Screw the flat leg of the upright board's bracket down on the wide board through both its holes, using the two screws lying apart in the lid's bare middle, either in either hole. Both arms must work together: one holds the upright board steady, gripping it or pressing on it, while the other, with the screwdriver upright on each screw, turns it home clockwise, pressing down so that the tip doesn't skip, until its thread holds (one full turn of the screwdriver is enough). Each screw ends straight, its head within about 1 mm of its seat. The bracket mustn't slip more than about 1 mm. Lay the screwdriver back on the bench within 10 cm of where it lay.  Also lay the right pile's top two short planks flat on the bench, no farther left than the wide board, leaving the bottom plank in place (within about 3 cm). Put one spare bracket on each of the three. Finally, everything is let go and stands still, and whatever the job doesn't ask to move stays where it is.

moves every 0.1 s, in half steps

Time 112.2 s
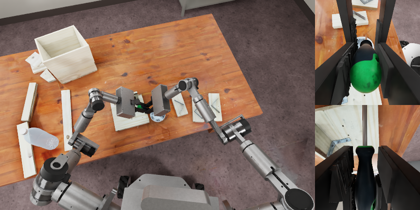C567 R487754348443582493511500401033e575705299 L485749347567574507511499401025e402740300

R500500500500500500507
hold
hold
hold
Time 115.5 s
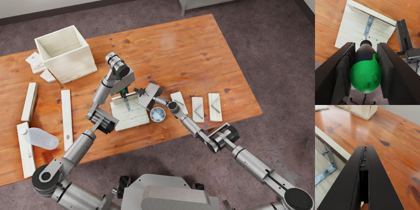C567 R469766384430548554553484583000e564707290 L458735363500600499577500564025e430710323

hold
hold
hold
hold
R496504502 L505504493
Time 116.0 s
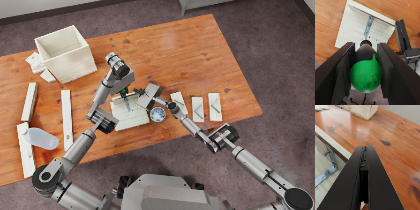C567 R468767383431548554553484583000e563707290 L458735363500600499577500564025e430710323

R494512503500500502500 L511510485502500500490
R494508501497500506500 L509512491
R496506502494502505500 L502514498
R498510500 L500508500
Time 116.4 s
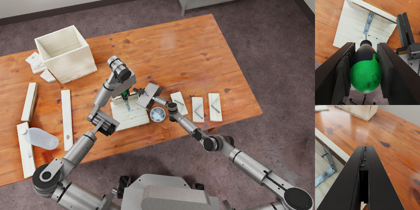C567 R468767384430547554553484583000e559704290 L459738361500600500577500564025e431713322

R498506502
R500506500
R502506500
R502508498
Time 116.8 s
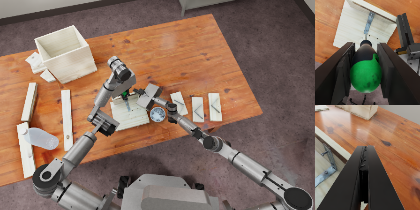C567 R468768384430547554553485583000e559703290 L459738361500600500577500564025e431713321

R502508498
R502508498
R502506498e505496506
R502504500e505496508
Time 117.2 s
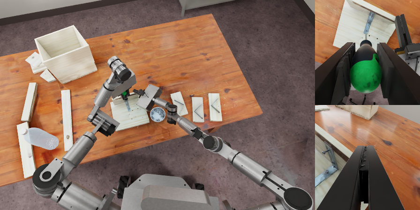C567 R468769383429546554553485583000e559703290 L459738361500600500577500564025e431713321

hold
hold
hold
hold
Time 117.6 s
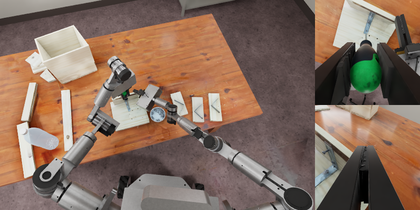C567 R468769383429546553553485583000e559703291 L459738361500600500577500564025e431713321

hold
R500502498 L496506504
L491512511
R502502500 L495510507
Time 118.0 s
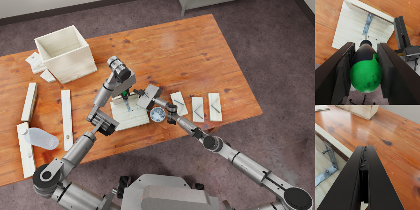C567 R468769383429546554553485583000e559703291 L459739363500600500577499563025e430713322

R502504500 L498506500
hold
hold
hold
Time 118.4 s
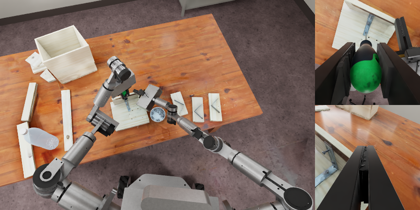C567 R468769383429546554553485583000e559703290 L458740363500600500577500564025e430714321

hold
L498502500
L496504498
L496504498
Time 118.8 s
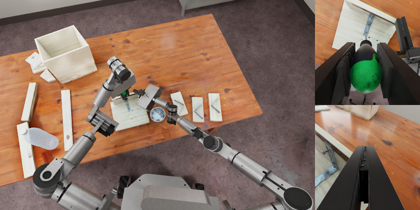C567 R468769383429546554553485583000e559703291 L458741362500600500577500564025e430714321

hold
hold
hold
L500504500
L500508502
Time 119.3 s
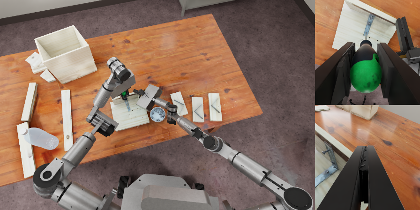C567 R468769383429546554553485583000e559703291 L458741362500600501577499564025e429715321

L500506502
hold
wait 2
L500504498
L500508498
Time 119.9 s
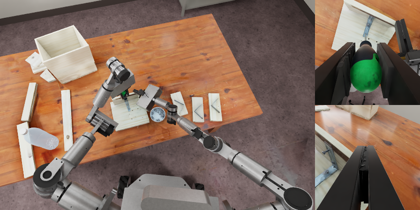C567 R468769383429546554553485583000e559703290 L458741363500600501577499564025e428715321

L500506500498546500490
L500502500498592500490
L498502500500600500490
L498502500500600500490
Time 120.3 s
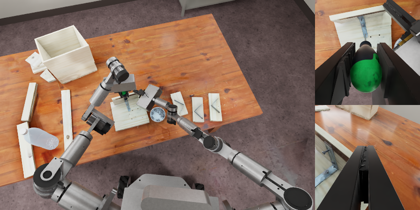C567 R468769383429546554553485583000e559703290 L458741363501600501600499503025e424713323

L496502498498600502490
L496502498500600502490
L498502500500600500490
L496502500498600502490
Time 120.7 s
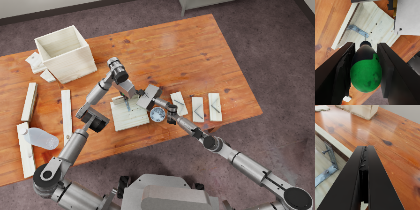C567 R468769383429546554553485583000e559703290 L459742363501600500571499429025e419710325

L496502500500554502490
L498502498500506500490
hold
hold
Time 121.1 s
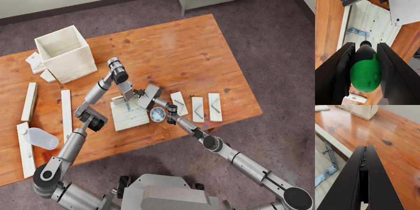C567 R468769383429546554553485583000e559703290 L459742363501600500560499420025e417709325

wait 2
L498504500
L498506500
L500504500500546500490
L498504500500592502490
L496502500500600502490
L496502500500598500490
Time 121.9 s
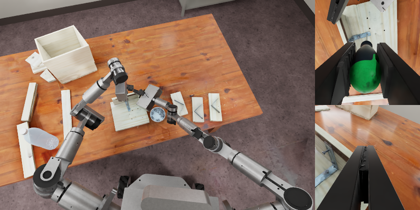C567 R468769383429546554553485583000e559703290 L459742363501600500509500400025e414707326

L496502500500598500490
L496502498500600502490
L496502498500600502490
L498502500500598502490
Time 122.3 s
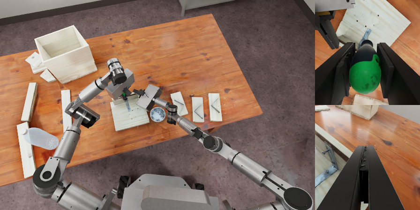C567 R468769383429546554553485583000e559703290 L458742363500600501428501430025e409703328

L498502500500598502490
L496500500498600500490
L496502500498600500490
L496502500500598502490e492496501
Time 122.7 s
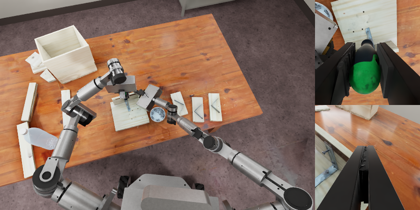C567 R468769383429546554553485583000e559703290 L459742363501600501400501503025e406700328

L496500500500598502490
L498502500500600500490
L498502500500554500490
L498502500500508500490
